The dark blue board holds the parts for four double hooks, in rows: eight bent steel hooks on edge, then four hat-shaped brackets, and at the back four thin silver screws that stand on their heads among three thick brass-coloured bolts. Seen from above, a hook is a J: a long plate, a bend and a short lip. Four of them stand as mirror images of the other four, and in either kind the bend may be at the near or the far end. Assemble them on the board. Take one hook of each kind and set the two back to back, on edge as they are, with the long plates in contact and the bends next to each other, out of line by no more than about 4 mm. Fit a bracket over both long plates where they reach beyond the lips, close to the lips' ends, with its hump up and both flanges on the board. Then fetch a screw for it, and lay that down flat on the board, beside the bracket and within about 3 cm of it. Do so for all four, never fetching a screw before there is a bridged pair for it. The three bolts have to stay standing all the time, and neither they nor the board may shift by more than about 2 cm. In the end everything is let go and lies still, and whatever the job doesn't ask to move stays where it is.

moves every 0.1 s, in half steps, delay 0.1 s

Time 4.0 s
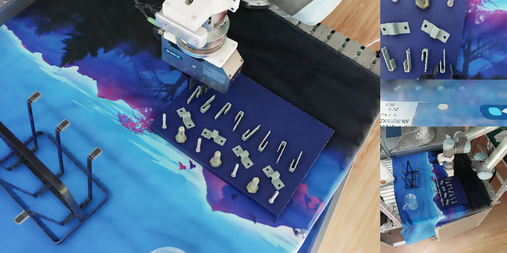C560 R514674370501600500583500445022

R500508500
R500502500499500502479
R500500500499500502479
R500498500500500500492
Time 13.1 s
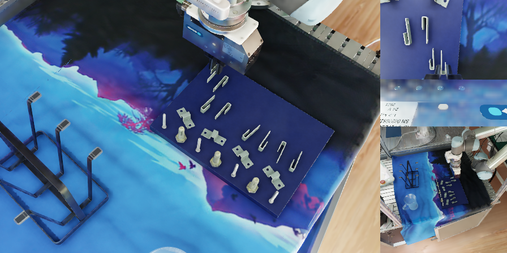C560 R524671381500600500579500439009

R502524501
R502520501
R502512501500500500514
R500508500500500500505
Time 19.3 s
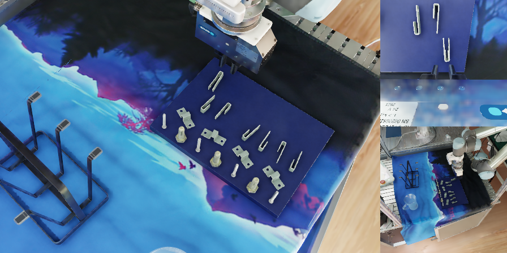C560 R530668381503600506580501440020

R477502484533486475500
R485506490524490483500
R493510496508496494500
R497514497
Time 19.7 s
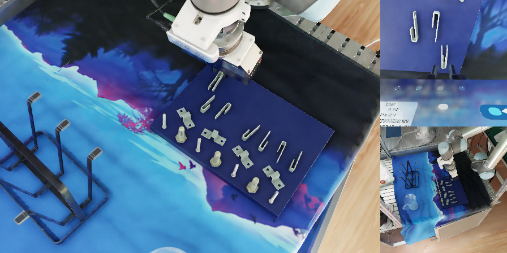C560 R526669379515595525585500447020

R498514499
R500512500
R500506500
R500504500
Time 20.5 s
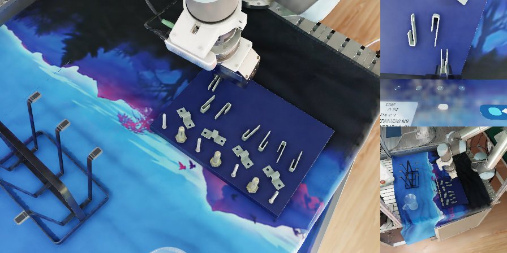C560 R526672379515596525585500447010

hold
hold
R500494500497500503500
R498490499492500506500
R498486499479500514500
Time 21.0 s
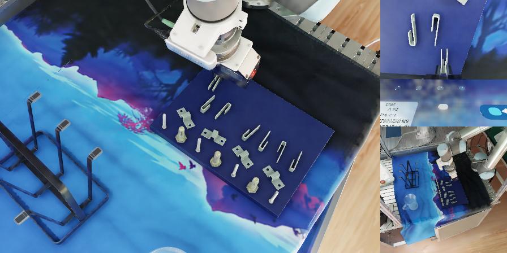C560 R526671379514596523585501447009

R497486497468500520500
R496488499465502521500
R493492502469502519500
R484498513481502510500
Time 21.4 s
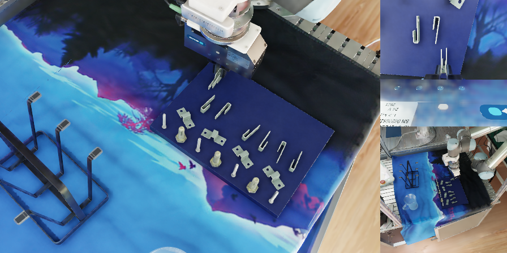C560 R526669379503600506585500447009

R477500522493502505500
R475500524
R479500522
R487500513
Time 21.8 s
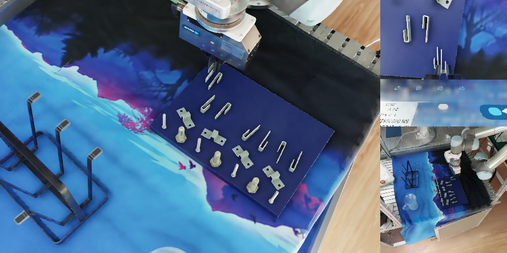C560 R522669382500600500584500446009

R495502506
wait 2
R499506502
R500512503
R499518502
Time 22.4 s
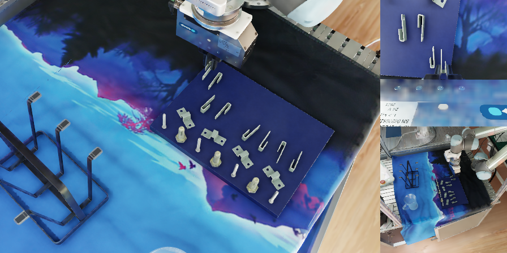C560 R521670383500600500584500446009

R499522502
R499522502
R500518500
R500512500500502500507
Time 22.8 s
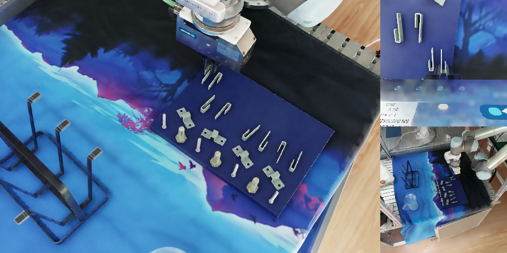C560 R521673383500600500584500446009

R500508500500502500507
R500504500500500500505
hold
hold
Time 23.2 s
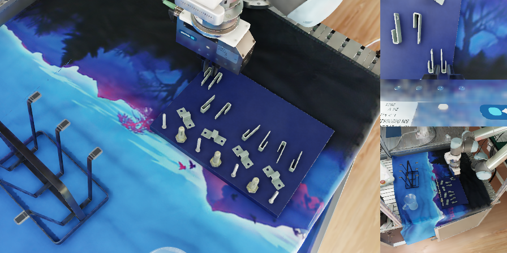C560 R521674383500600501584500445014

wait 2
R500494500
R500490500
R500482500
R498480499
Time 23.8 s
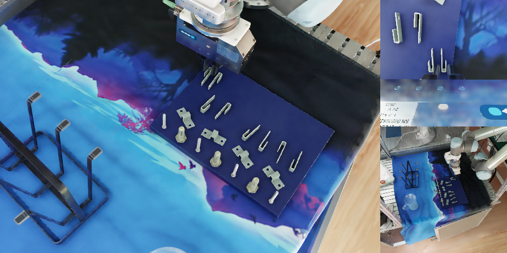C560 R521673383500600501584500445014

R504482495500500500529
R509488492500500500529
R513494487500500500516
R512498489
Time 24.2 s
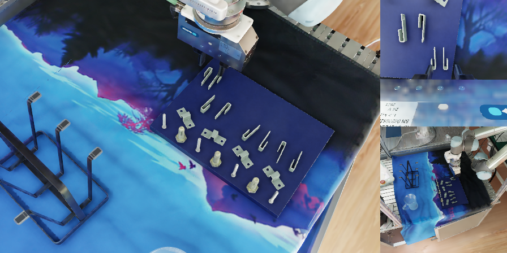C560 R522671382500600501584500445041

R506500492
R501498496
hold
hold
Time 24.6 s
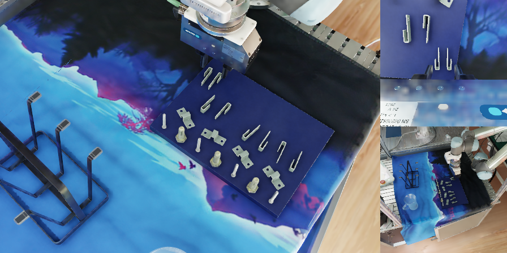C560 R523671381500600501584500445042

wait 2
R501506498
R501512498
R502522501
R502526501
R502522501
R500514500
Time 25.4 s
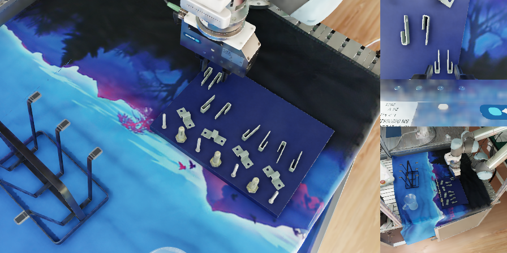C560 R523674381500600500584500445042

R502506501500500500470
R502504501500500500470
R502502501500500500483
R502502501500500500494
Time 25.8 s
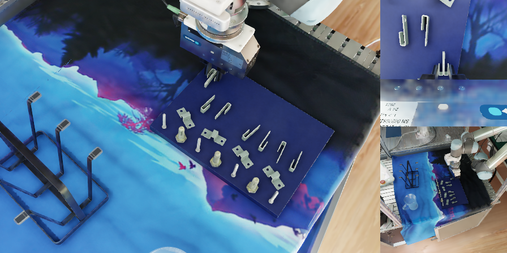C560 R523675381500600500584500445019

R502502501500500500494
R502500501500500500494
R502500501500500500504
R502500501500500500514
R500500500500500500510
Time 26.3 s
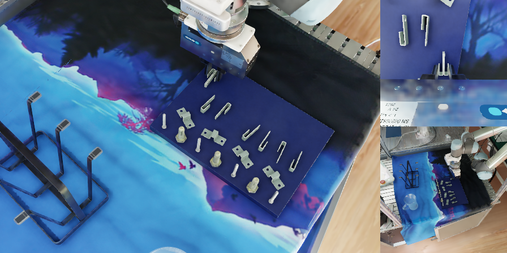C560 R523675381500600500584500445023

R500498500500500500505
hold
hold
hold
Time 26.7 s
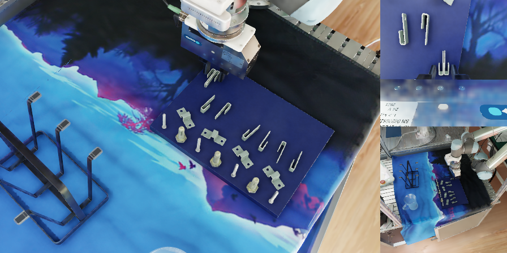C560 R523675381500600500584500445029

hold
R498492499
R498486499
R500478500
R500474500
R493478489500508500491
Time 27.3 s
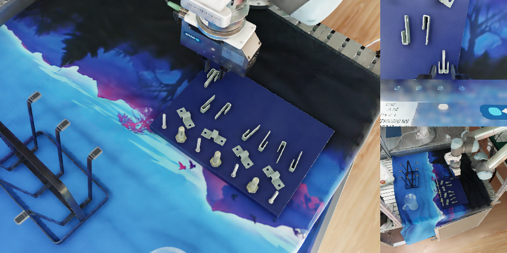C560 R523671381500600500584500445029

R485484477500516500491
R467494445500534500495
R452496420500548500500
R443502402500560500500
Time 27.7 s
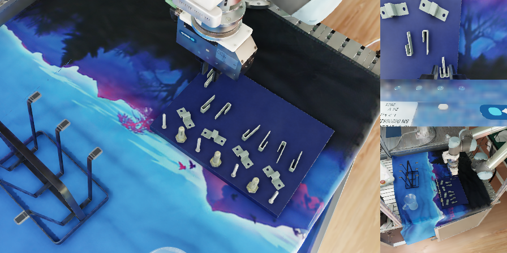C560 R519669374500600500575501434021

R445502403500560500500
R459502427500544500500
R472500452500530500500
R488500480500512500500
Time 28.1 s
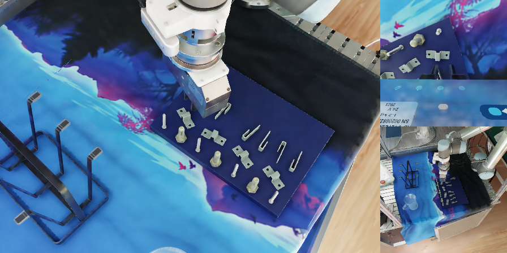C560 R510669358500600501548501412021

R495500491
hold
hold
R498500496
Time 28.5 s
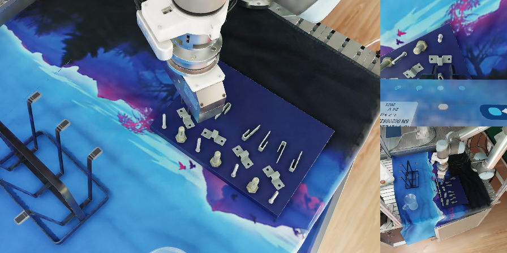C560 R509669357500600501546501411021

R495500491
R494506488
R494510488
R498518493
R500522497
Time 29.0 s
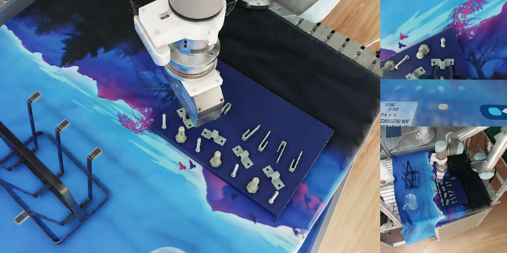C560 R508671355500600500546501411021

R500522500
R502518501
R502512501
R502508501
